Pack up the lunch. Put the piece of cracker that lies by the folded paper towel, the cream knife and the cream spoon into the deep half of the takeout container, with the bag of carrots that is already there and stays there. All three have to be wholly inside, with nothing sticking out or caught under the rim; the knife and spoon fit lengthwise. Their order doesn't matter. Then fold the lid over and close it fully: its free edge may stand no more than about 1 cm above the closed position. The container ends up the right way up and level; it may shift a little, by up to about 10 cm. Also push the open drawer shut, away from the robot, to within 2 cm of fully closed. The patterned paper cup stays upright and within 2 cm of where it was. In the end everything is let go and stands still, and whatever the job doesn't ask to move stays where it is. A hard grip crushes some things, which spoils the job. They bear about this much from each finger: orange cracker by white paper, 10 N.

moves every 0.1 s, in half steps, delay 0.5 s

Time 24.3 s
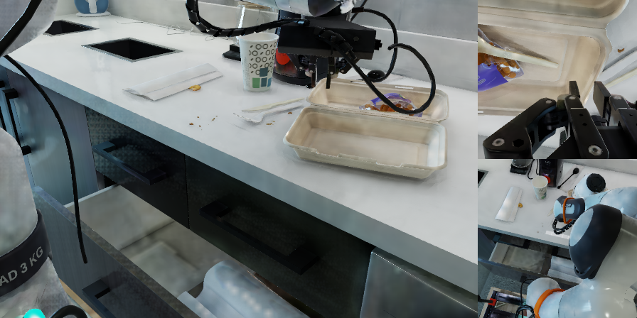C528 R535564443513587547404499528023e482444332

R462510515500522500500
R461520513500520502500
R455526514500528502500
R454530516498534502500
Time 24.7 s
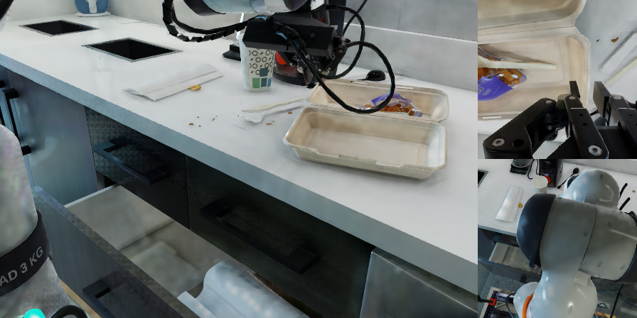C528 R533562444527586543414501552023e468439345

R456532520498542500500
R461532523496548499500
R466536531494544497500
R470538536493536495500
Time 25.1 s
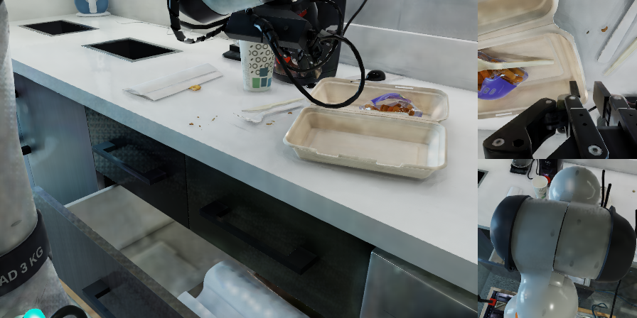C528 R531560445534585540423501564023e460437349

R480538531491522495500
R489542528491510493500
R497546527489502493500
R499548526489498493500
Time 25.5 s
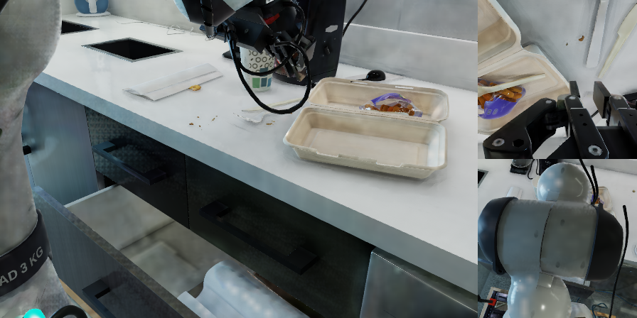C528 R524561446540585535440496580023e456436351

R499550526487496494500
R498550529487494494500
R496550529487494494500
R494548529489494493500
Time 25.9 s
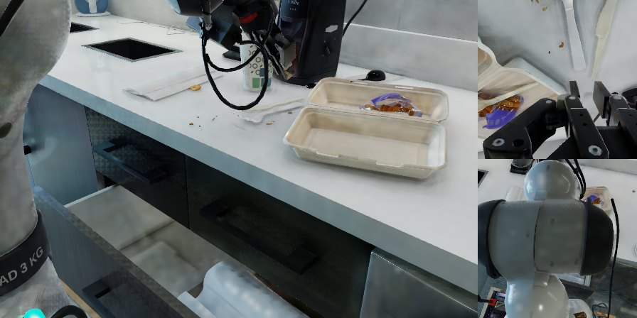C528 R520561450544585530453494588023e454437353

R495546525489494493500
R494542519489494493500
R498540514487492494500
R498538512487492494500
